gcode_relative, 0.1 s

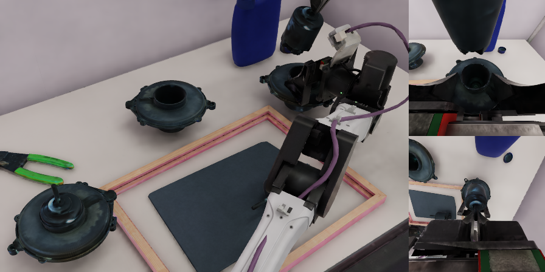R 426 -231 261, 44 8 -90, 17 -98 0, 8. L 420 -230 92, 100 3 -4, 3 -100 -2, 88. Camera -191 418 705, 62 -39 -68, -53 -85 0

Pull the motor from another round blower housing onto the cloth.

T1 G91 G1 X0.1 Y-0.1 Z0.5 A0.0 B0.0 C0.0 S0.0
T2 G91 G1 X-9.2 Y0.7 Z8.8 A0.0 B0.1 C-0.6 S88.6
